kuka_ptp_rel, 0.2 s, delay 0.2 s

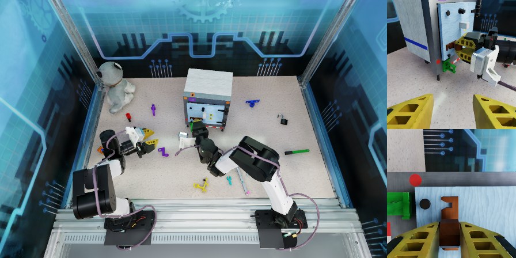R joints 52 126 53 73 39 -91, 397 31 122, 97 22 0, 0 1 100, 16. L joints 13 82 22 38 70 20, 308 212 149, 51 -85 -14, -85 -52 0, 38. Camera -151 34 984, 51 1 -86, 0 -100 -1

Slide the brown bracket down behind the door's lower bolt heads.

R: PTP_REL {A1 0.01, A2 0.62, A3 0.12, A4 0.47, A5 -0.03, A6 0.00}
R: GRIP(0.0)
L: GRIP(38.1)
